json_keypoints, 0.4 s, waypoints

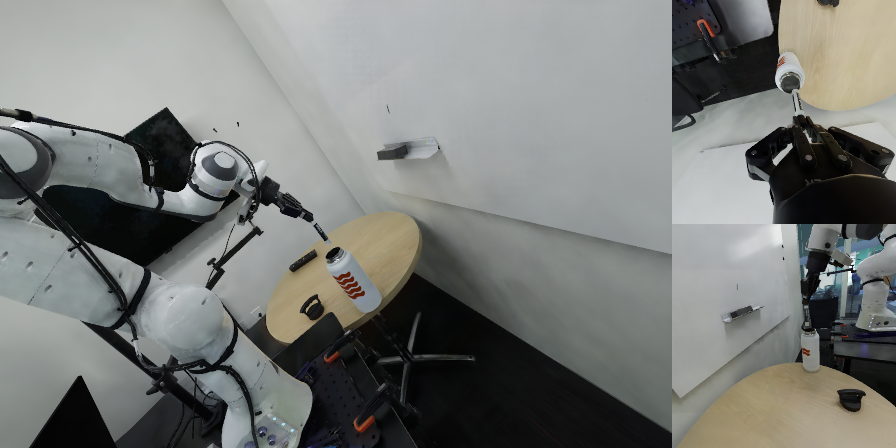R 326 312 369, 36 -10 -93, 26 97 0, 17. Camera 251 -608 654, 13 92 -36, 78 -32 -54
{"arm": {"points": [282.7, 324.4, 480.2, 321.4, 294.4, 369.1, 331.1, 330.2, 369.0]}}

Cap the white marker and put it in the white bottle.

{"arm": {"points": [275.8, 314.3, 482.9, 316.9, 293.0, 371.7, 322.1, 312.7, 371.7]}}
